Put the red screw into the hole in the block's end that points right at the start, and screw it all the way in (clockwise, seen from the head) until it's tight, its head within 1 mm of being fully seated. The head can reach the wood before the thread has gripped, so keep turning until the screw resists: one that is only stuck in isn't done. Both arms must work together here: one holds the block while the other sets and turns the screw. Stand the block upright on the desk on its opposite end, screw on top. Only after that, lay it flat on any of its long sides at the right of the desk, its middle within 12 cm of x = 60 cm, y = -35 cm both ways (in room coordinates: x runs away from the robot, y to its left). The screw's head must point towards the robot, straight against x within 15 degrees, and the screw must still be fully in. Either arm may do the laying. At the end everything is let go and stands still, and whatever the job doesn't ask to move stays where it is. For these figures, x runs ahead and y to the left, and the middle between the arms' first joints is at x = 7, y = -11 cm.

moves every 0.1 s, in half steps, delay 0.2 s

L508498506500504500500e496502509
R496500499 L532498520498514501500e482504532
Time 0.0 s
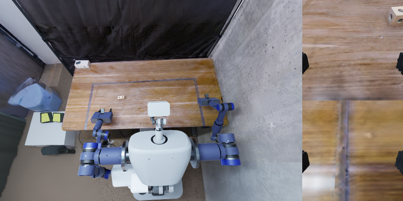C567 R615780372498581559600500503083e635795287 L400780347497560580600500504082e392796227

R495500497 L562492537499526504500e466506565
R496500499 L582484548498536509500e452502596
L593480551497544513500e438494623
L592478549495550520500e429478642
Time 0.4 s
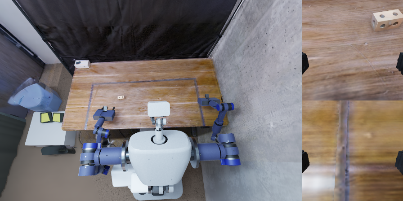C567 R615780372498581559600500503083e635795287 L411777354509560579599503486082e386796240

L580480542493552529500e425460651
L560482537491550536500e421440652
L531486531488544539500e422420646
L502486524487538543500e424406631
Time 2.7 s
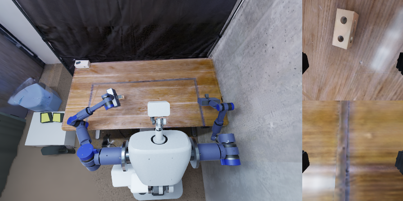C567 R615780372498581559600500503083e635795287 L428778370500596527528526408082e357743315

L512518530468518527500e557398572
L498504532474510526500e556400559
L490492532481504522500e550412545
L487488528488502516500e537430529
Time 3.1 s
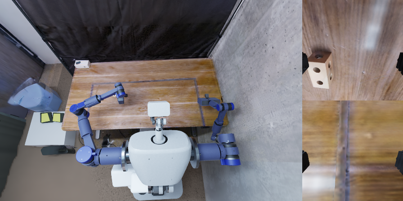C567 R615780372498581559600500503083e635795287 L431783375483598504512506401082e368726329

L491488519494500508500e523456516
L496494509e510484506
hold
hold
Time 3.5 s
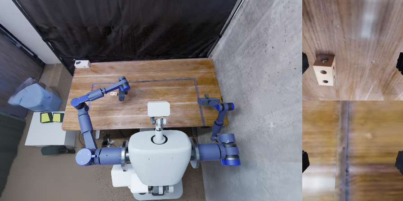C567 R615780372498581559600500503083e635795287 L429782379475597498511501401082e373714334

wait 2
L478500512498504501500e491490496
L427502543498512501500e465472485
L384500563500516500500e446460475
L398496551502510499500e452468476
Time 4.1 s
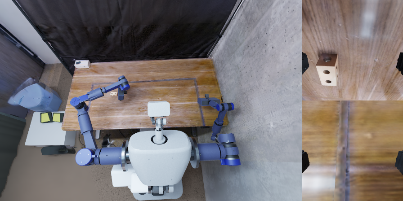C567 R615780372498581559600500503083e635795287 L423782383475597498505499400082e371712333

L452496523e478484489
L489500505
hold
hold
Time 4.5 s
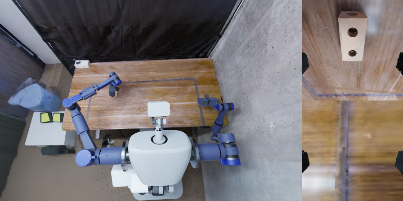C567 R615780372498581559600500503083e635795287 L409782389475597500501500400082e365708330

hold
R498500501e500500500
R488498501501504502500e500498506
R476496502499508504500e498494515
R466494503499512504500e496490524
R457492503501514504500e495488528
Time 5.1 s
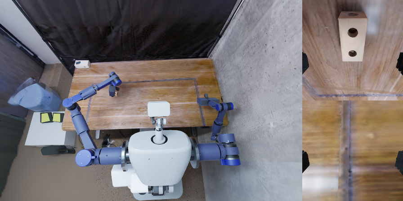C567 R612780372499581559600502500083e635794289 L409782389475597500501500400082e365708330

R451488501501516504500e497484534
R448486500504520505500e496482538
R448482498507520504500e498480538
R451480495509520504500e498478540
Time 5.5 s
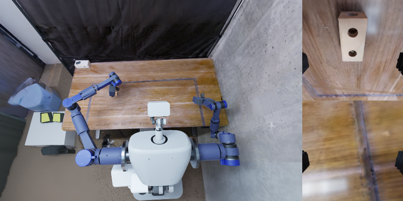C567 R601777373504580560599507484083e634790297 L409782389475597500501500400082e365708330

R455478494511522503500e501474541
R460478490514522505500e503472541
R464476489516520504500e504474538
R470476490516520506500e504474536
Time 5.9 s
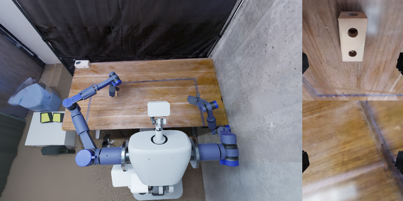C567 R592773371511575565595512470083e634786304 L409782389475597500501500400082e365708330

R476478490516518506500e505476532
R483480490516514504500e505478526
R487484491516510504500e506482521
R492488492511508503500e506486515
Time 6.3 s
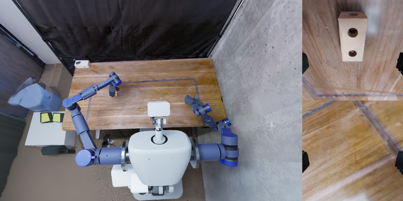C567 R587769369517568571589520459083e635781310 L409782389475597500501500400082e365708330

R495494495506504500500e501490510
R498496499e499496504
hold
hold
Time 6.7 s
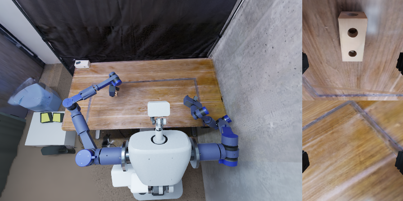C567 R586767368519564574587523458083e636779312 L409782389475597500501500400082e365708330

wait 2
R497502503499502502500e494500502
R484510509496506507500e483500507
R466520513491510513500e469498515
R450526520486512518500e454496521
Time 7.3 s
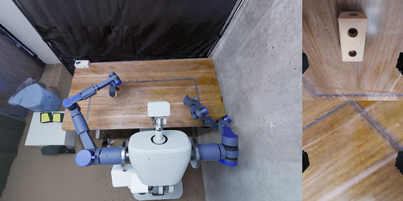C567 R585768369519565573586525455083e634779313 L409782389475597500501500400082e365708330

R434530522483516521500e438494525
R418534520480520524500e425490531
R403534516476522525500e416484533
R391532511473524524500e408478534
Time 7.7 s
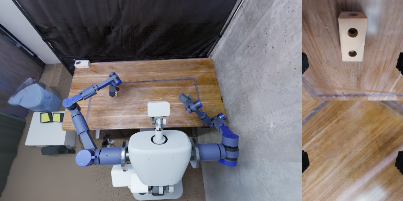C567 R572775373516577562574532441083e622777318 L409782389475597500501500400082e365708330

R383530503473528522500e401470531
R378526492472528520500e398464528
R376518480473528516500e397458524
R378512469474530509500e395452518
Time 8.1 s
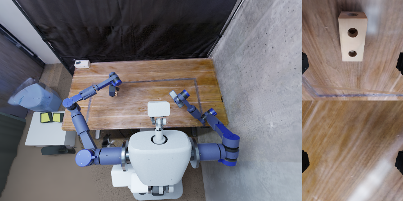C567 R545783373513591539551528419083e600770325 L409782389475597500501500400082e365708330

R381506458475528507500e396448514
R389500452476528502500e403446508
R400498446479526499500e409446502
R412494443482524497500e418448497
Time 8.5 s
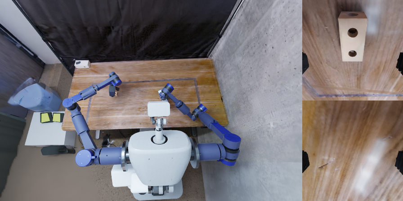C567 R524784366515597521532515406083e582762327 L409782389475597500501500400082e365708330

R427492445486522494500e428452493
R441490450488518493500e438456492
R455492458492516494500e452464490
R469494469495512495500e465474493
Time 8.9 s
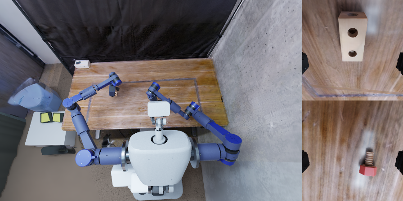C567 R508783355521598506515503401083e567753327 L409782389475597500501500400082e365708330

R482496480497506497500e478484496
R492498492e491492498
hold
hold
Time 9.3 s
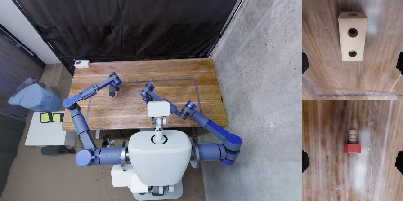C567 R504783350524597503510500400083e562748326 L409782389475597500501500400082e365708330

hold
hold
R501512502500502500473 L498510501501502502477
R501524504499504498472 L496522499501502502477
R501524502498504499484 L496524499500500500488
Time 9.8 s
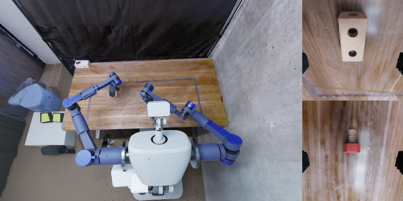C567 R503783350524597503509501400071e562748326 L409782390475597500501501400072e365708330

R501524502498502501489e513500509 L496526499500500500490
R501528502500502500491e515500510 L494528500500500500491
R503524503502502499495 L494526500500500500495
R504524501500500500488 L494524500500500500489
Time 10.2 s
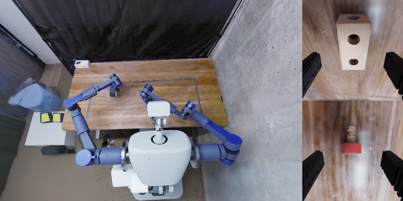C567 R503789350524597501507500400051e563750326 L409787390475597501500501400055e364710330

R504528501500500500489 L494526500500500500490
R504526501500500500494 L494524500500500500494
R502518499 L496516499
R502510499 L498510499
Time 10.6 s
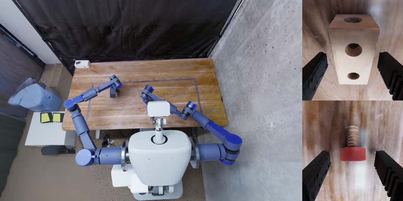C567 R504794350524597501507500400041e565751326 L408792390475597501500501400046e364712329

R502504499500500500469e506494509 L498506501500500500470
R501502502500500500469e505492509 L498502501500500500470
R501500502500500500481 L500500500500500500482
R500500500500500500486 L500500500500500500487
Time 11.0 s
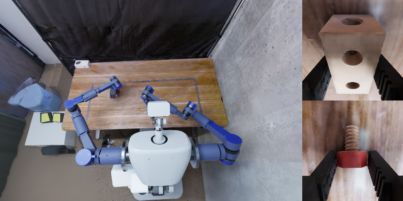C567 R504795350524597501507500400025e565752326 L408794389475597501500501400029e364713329

R500500500500500500486 L500500500500500500487
R500500500500500500486 L500500500500500500487
R500480500 L500486500
R500460500 L500470500
R501434502 L538452488
R498416501 L576436475
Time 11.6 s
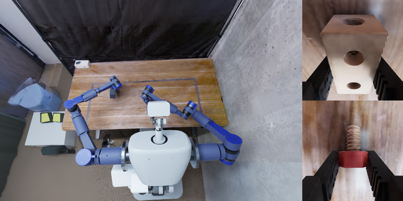C567 R505792351525597502507500400025e565749328 L407792389475597501500501400029e365712329

R498448501 L553458483
R500486500e502486508 L514488496
Re504492507
hold
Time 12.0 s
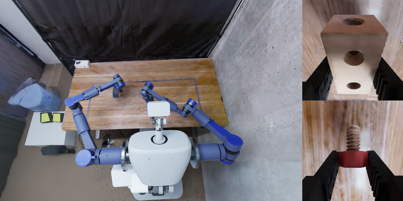C567 R504781350524597501507500400025e563744329 L417783386475597501500501400029e368708331

hold
hold
R495468504500496508490 L527482493500500492490
R491438506498492515490 L553462483499500482490
R490426509497490518490 L565456480500502477490
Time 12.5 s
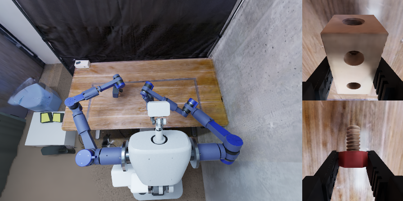C567 R504779351522598502508500400025e564743331 L419782386477597501500501400029e367708331

R490426509499490519490 L563456481501500479490
R489426507499490519490e520458528 L563456481501500479490
R489424507497490519490e521452532 L563454481500502477490
R490424509497490519490 L563454481500500477490
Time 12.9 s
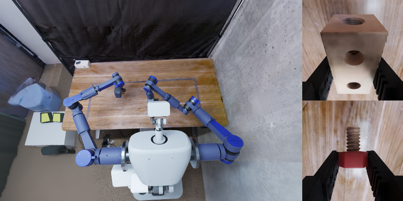C567 R501763352508600501516499401025e566737334 L432773381493600501500501400029e367706331

R490426509497492518490 L563454481501500479490
R492424508497492518490 L565456480501502479490
R491424506495490518490e523446525 L565456480501500479490
R489456507495490518490e537462527 L548474485500500477490
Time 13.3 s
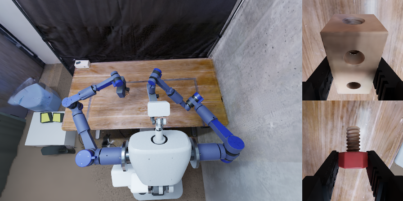C567 R499747354495600499522500403025e569729339 L445764377509600501500501400029e366705330

R492486510497490518490 L533492491500502477490
R492498508495490518490 L525500491499500480490
R491498506495492518490 L526500491499500480490
R491498506495492518490e537502515 L526500491500500477490
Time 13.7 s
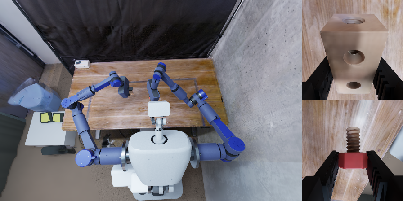C567 R497741355482598494530500405024e574725342 L454760375525597501500501400029e364708329

R489496507493490519490e540496516 L527500493500500477490
R492496508492490517490 L526500491498500478490
R491498506492490517490 L528500490500500477490
R491498506492490517490 L526502491501500479490
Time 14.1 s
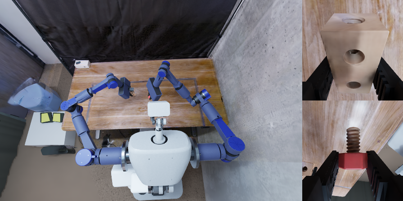C567 R495740357469594488537500407024e580727344 L460759373541591500499501400029e360714326

R491498506492492517490e524508506 L526502491499500480490
R491496506492492517490e524508506 L526500491498500478490
R491496506492490517490 L526500491500500477490
R489496505490490517490 L526500491501500479490
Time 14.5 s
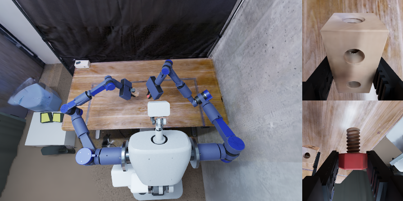C567 R492740358458588479545500411024e583731344 L467759371557582500499501400029e357721323

R491498506490490517490 L526500491499500480490
R491498506490490517490 L526500491498500478490
R491496506490492515490 L526500491498500478490
R491496506490492515490 L526500491500500477490
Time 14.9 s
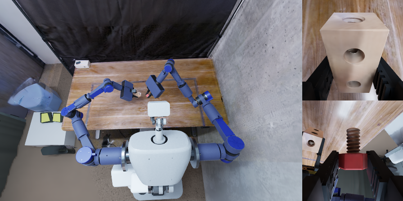C567 R491739359450582471551500414024e584733344 L472759369568574500499501400029e355727320

R491496505488490516490 L526500491500500477490
R491496505488490516490 L526502491499500480490
R489496505488490516490 L526500491499500480490
R489496507490492515490 L525500491499500480490
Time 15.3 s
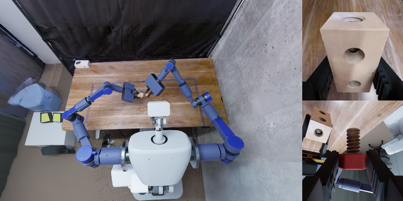C567 R489739361444573461557499418024e584735343 L477759368579562500499501400029e353735316

R491496505489492513490 L523500492499500480490
R495498504492494508490 L517500493498500486490
R495498504494496508490 L515500494499500488490
R495496504492494508490 L517500495500500485490
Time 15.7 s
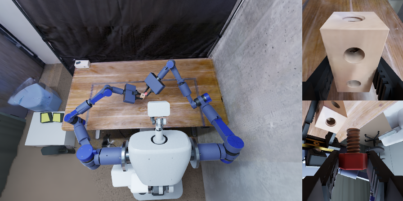C567 R487738362440564453561499421024e582736343 L482759366586551499499501400029e353742313

R494496502492494508490 L515502496498500486490
R496498501495496505490 L509500495498500492490
R497492503494494508490 L509488495499500488490
R493484504489492511490 L510476497501500481490
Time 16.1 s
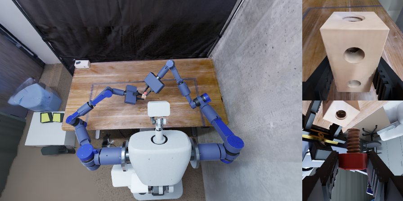C567 R486738363438559448564499423024e580735342 L484759365590544499498501400029e354747311

R493482504485490514490 L510476497499500480490
R492482502487490514490 L510478497498500478490
R492484502490494509490 L507480496500500484490
R495486504493496506490 L505484496498500492490
